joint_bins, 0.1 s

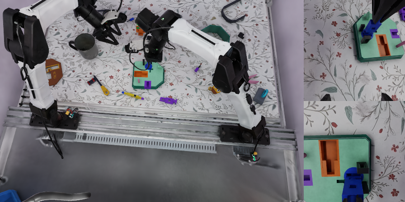R joints 53 135 125 -69 -9 -38, 278 21 93, -1 25 -97, 100 4 0, 9. L joints -18 119 98 -68 44 71, 345 162 132, -19 -66 -72, -98 8 19, 53. Camera -154 -21 854, 31 2 -95, 8 -100 1

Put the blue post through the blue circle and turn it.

128 128 128 128 128 128 0 128 128 128 128 128 128 147
